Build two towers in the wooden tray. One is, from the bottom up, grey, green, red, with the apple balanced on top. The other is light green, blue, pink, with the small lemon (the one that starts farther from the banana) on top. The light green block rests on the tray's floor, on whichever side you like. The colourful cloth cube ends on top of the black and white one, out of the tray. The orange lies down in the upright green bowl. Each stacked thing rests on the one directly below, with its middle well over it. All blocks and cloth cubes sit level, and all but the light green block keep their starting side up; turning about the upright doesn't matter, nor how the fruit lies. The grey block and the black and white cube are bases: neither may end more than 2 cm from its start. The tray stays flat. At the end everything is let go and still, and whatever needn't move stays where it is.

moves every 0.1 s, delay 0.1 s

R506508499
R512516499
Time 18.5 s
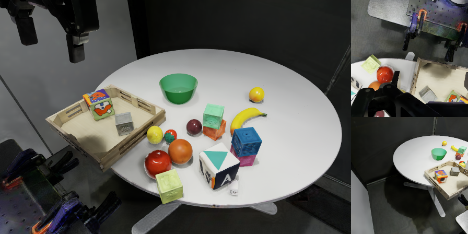C541 R451535319482598492410487542088e366448259

R520528498501496499500
R525539497501491498500
R527544496501488497500
R527546495501486497500
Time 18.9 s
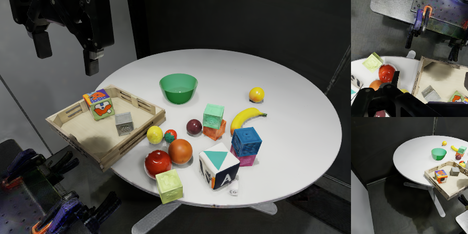C541 R456542319483598492409487539088e369447261

R526546496501484496500
R526546497502483496500
R520535498502486497500
R520535498502486497500
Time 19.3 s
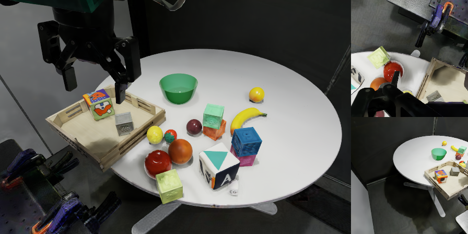C541 R463555318487599492404489527088e376445266

R522536498502485496500
R525541498502483496500
R519534497502487497500
R520536497502486497496
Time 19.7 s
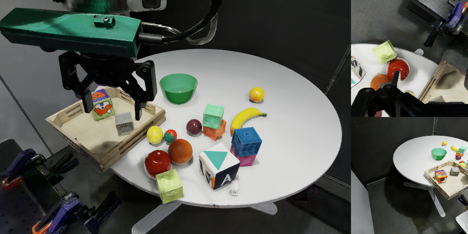C541 R468566318490599493401491514088e382444271

R522538498502485497500
R524542498503483496500
R519535499502487497500
R519537499502487498500
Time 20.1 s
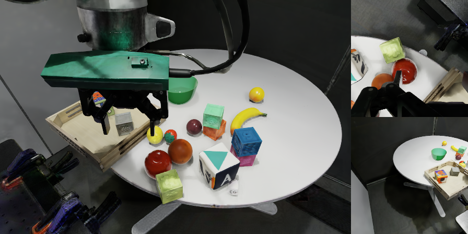C541 R474576316494600493400494500084e389444277

R520538501503486498500
R523542501505485498500
R520535500503488499500
R521537499503487498500
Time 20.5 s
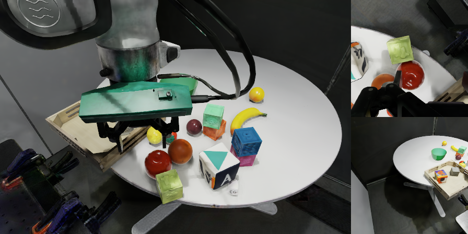C541 R479587316497600496401496487084e397445286

R523536500503487498500
R525535501503487498500
R525533500502488498500
R520524500501491498500
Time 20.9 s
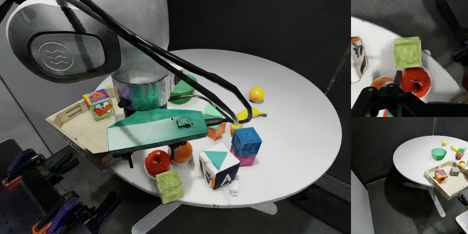C541 R483597316498600499403497475084e405448296

R518520500500493498500
R516516500501495498500
R515514501501497498500
R514512500502498499500
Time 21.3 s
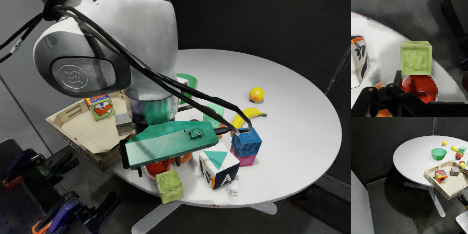C541 R486603316498600499405498469084e411452303

R513511500
R513510500502498499500
R513509501501498498500
R512509501501498498500
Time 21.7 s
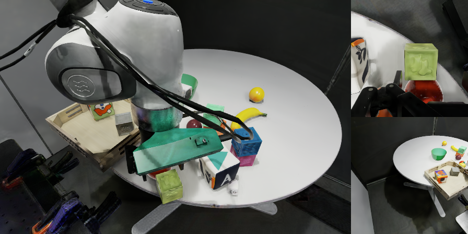C541 R488607315498600499405498468084e414454305

R510508502
R509505502
R508503501
R507501501
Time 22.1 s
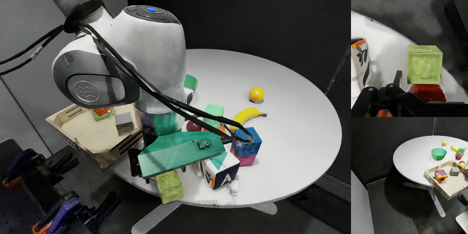C541 R489609315499600499406498467084e416455306

R507500501
R506500502
R505500501
R504500501
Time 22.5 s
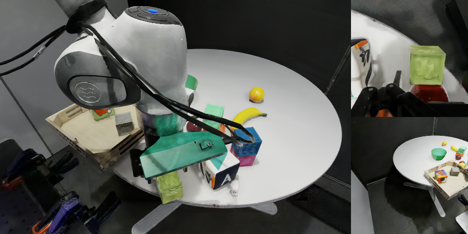C541 R490609315499600500406499467084e417455306

hold
hold
hold
hold
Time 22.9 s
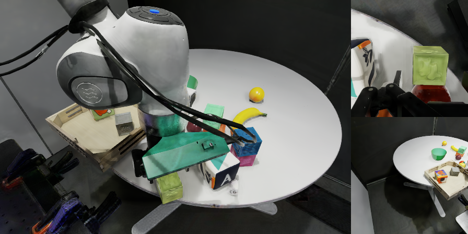C541 R491609316500600500406500466084e417456307

hold
R500503500
R500505500500499500500
R501508500
R502510500500499499500
R502508500
R502508500
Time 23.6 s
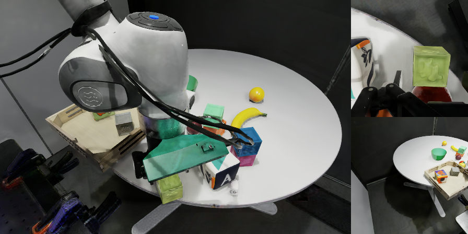C541 R491611316500600500406501466084e418457307

R501508500
R501509500
R501510500
R502508500
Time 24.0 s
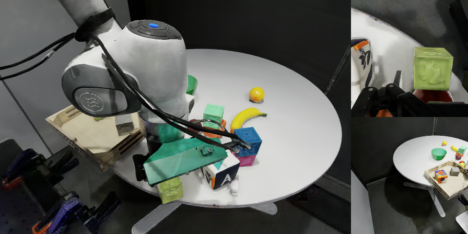C541 R491613316501600500406501466084e420458308

R501508500
R501508500
R500509500
R500509499500500501500
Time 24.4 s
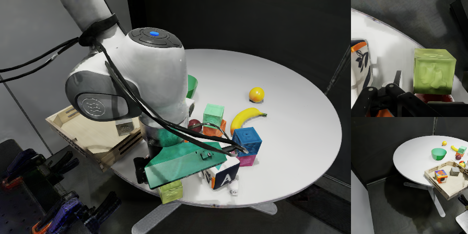C541 R491616316501600500406501466084e422460309

R500510499
R500510499
R500508500
R500506500
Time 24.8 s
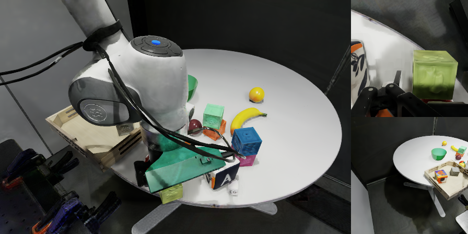C541 R491619316500600500406500466084e424461310

R501503500
hold
hold
hold
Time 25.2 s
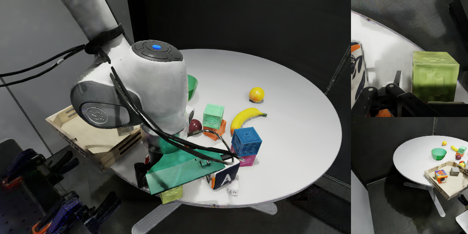C541 R491620316500600500406500466084e425462310

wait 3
R499500500500500501460
R499500500500500501460
R499500500500500501460
R499500500500500501460
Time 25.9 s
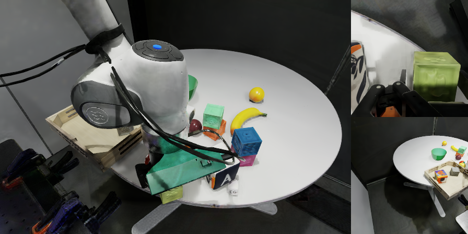C541 R491620316500600500406500466067e425462310

R499500500500500501460
R499500500500500501460
R498489496500500502460
R496478492499500503460
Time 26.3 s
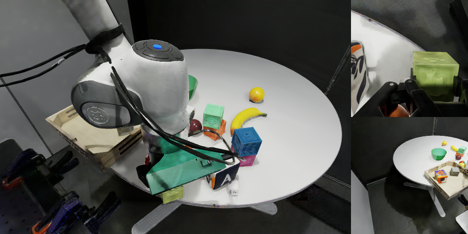C541 R491620316500600500406500466048e425462310

R494459494499505503460
R492442498499509502490
R483427510500517501490
R471419518501522500490
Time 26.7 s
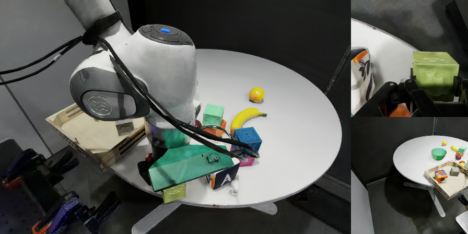C541 R493612313498600499405498470048e420458307

R468439516501518500490
R455446521502520500490
R447451525501523500490
R443461528500523500490
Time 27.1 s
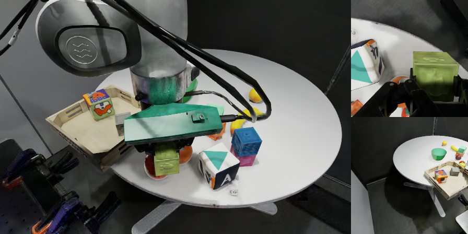C541 R488594319499600499401499488048e406449297

R442469531501522500490
R443478530502520500490
R455486520501515500490
R456494519501515500490
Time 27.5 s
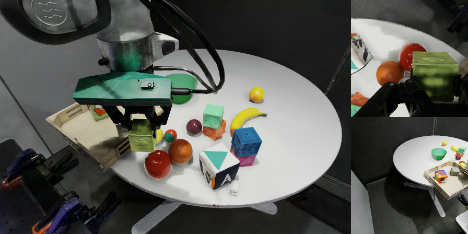C541 R476586329499600500400499508048e396445288

R456500520500516500490
R453504524500517500490
R461503520499514499490
R463508520500514498490
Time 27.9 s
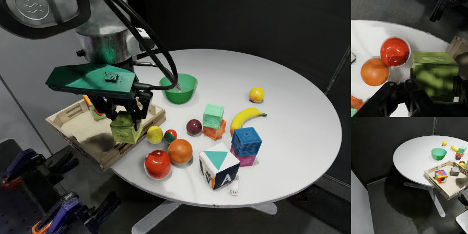C541 R465586336498600500403498523048e393444285

R463512520500515498490
R460517523500517498490
R465515519500514498490
R467521519500514499490
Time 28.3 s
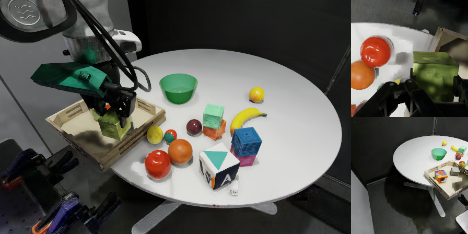C541 R456589342499600500407499536048e392444287

R469527518500516499490
R467533520500518500490
R472529516500515500490
R475535514500513500490
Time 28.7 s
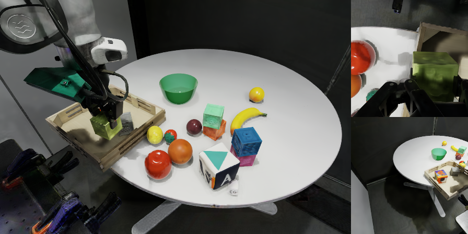C541 R448595348500600501412499548048e393445292

R479537511500512500490
R481539510499511500490
R483537508499510499490
R487527506499507499490
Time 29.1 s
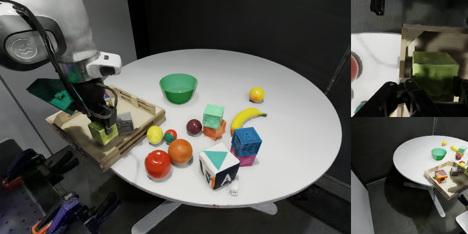C541 R443604352499600501418499557048e396447302

R492523504499505499490
R495519504499504499490
R498518504500503499490
R498516503
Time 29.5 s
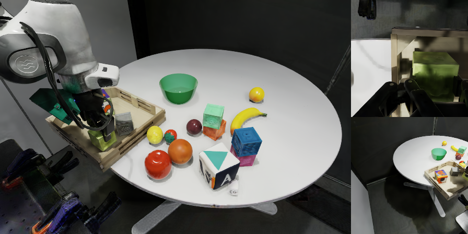C541 R441611352500600501420499560048e399450310

R499515502
R500514500
R501513500
R501512499
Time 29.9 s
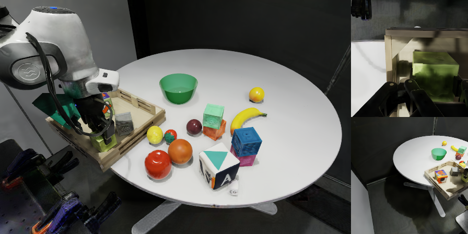C541 R440615353500600501421500561048e401452314

R501510500
R501507500
R501505500
R500503500
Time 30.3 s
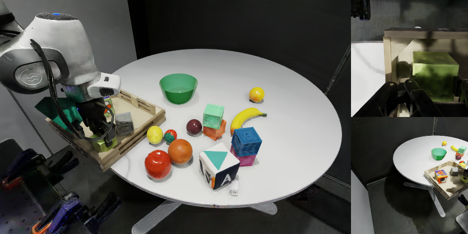C541 R440617353500600501421500561048e403454316

hold
hold
hold
R500501499500500500519
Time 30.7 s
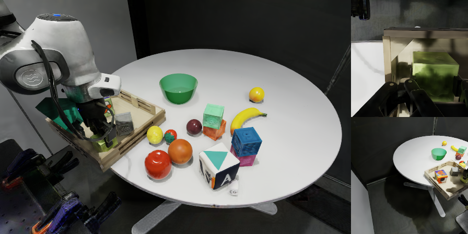C541 R440618353500600501421500561048e403454317

R500501499500500500519
R500501499500500500519
R500500499500500500513
R498490498499500501500
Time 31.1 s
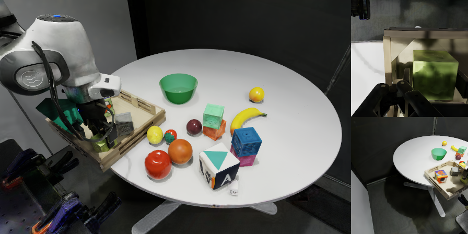C541 R440618353500600501421500561066e403454317

R496480496497500502500
R508465498498499502500
R519451502
R529449506499498501500
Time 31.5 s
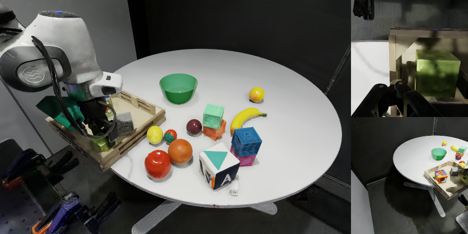C541 R442615353500600499420500560067e402453315

R535454506500498501500
R537461506499497501500
R526474502499497501500
R529480501498496500506
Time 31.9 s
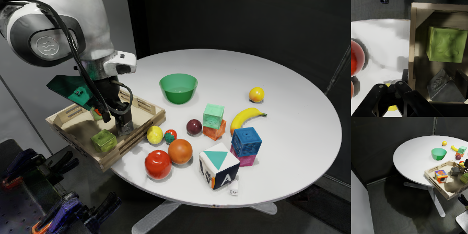C541 R453603356499600501419499559067e400449306

R533482501498495500506
R540481502498494500505
R534485500497495501500
R537488500497495501508
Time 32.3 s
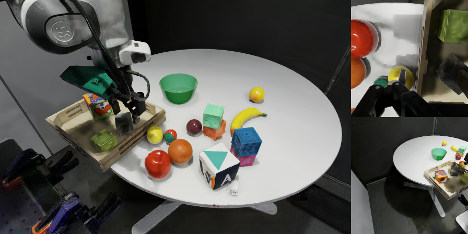C541 R462598358500600502417499556074e401449305

R539490502497495501508
R545490504497495500506
R535493503497496501500
R537494503498496501500
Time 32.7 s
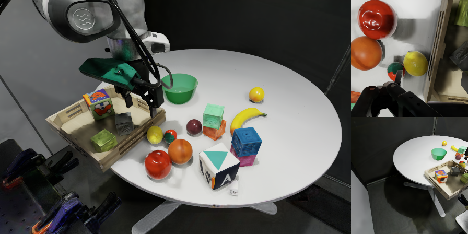C541 R473594359501600502414500551082e403450307

R539495504498496501500
R545494506498496501500
R535495504498497502500
R537496505498497502500
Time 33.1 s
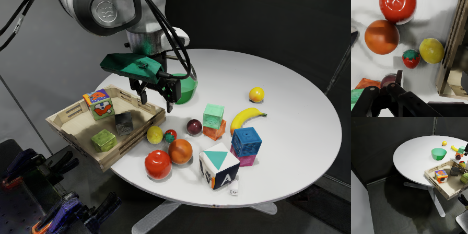C541 R484592361502600502412500548082e407452310

R539497506498496502500
R545497508498495502500
R535498506498496502500
R537500507498496502500
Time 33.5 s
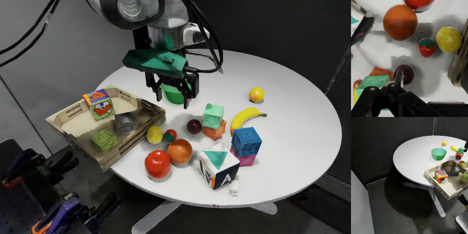C541 R495591362502600502410500544082e412456313

R539501508498496502500
R544500510498495502500
R535500508498497502500
R535503508498497502500
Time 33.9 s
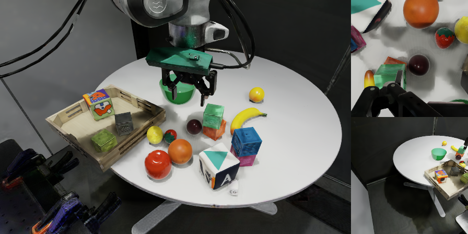C541 R507591364501600502409500541082e418460316

R533506508498497502500
R533506508498497502500
R531506508499497502500
R524504506499498501500
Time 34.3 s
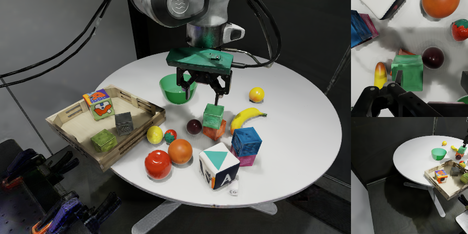C541 R516592365501600502407501538082e423465319

R518506505
R513507504
R509507504
R508506503
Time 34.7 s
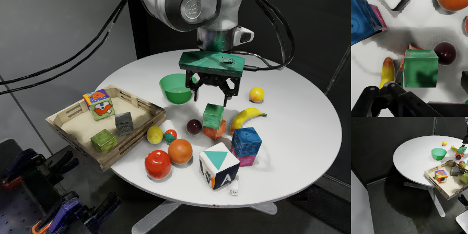C541 R522595366502600502407501537082e427470321

R508505503
R507505502498499502500
R507505502
R505503502
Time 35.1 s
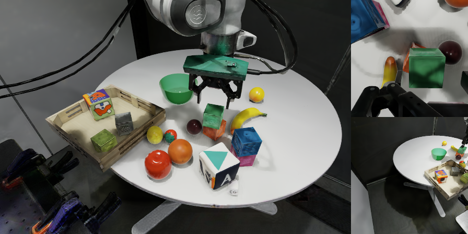C541 R524597367502600502407501536082e429472322

R503501502
R502499501
R500497501
R500497500
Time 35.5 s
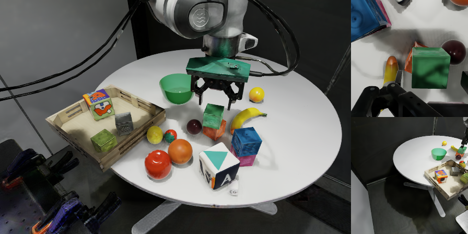C541 R525598367501600501407501536081e430474323

R500497500
hold
hold
hold
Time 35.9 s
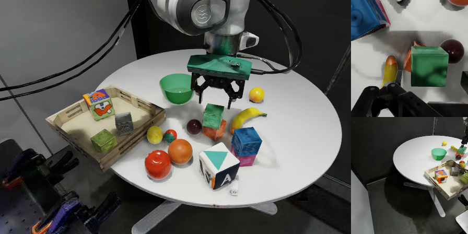C541 R525597368500600501407500536081e430474323

hold
hold
hold
hold
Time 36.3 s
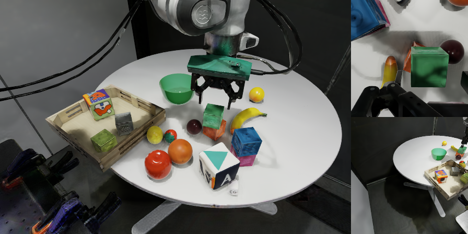C541 R525598368500600500407499536081e431474323

hold
R501502500
R502505500500500499500
R503508501
R504510501501500498500
R505511502
R505511502
R504511503
